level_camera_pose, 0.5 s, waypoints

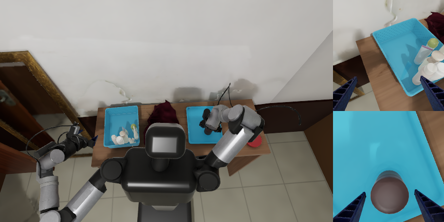R 293 1206 541, 10 96 26, 94 -1 -35, 79. L -455 1044 440, 29 58 76, 94 -1 -35, 103. Camera 1263, 0 87 49, 100 0 0
R573801385510596526594499465079 L386761360529558576594499465103

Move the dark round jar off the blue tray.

R573805386510596526594499465080
